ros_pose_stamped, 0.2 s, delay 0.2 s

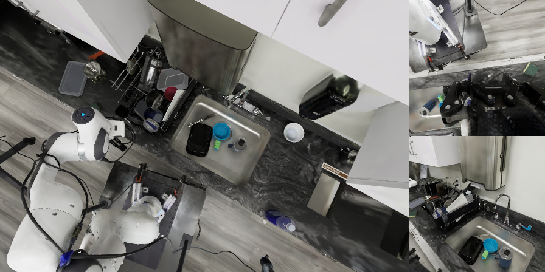R 292 223 386, -16 6 -98, 34 94 0, 88. Camera 304 -224 1346, 16 5 -99, 31 -95 0
pose: {position: {x: 0.2918, y: 0.2230, z: 0.3862}, orientation: {x: -0.171, y: -0.981, z: -0.015, w: 0.086}}
gripper: {position: 0.0881}

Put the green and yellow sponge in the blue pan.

pose: {position: {x: 0.3334, y: 0.2896, z: 0.3513}, orientation: {x: -0.224, y: -0.972, z: -0.009, w: 0.077}}
